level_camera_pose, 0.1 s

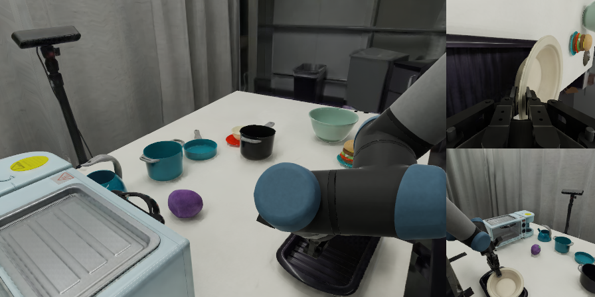R 195 405 451, 45 68 58, 42 -73 54, 11. Camera 491, -1 46 89, 100 3 0
R549601363545568558542427554011

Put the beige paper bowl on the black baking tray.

R549605362545568558542427554011
